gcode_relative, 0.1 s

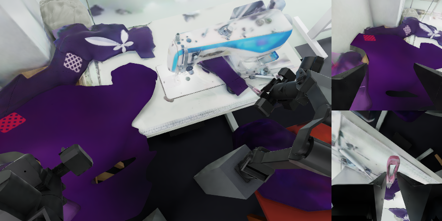R 178 -472 62, 43 -8 -90, -21 96 -19, 17. L 351 229 277, 77 -1 -63, -1 -100 0, 86. Camera 135 42 755, 29 -23 -93, -62 -79 0

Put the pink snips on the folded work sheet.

T1 G91 G1 X-10.1 Y-24.6 Z3.9 A0.0 B0.2 C-0.8 S12.5
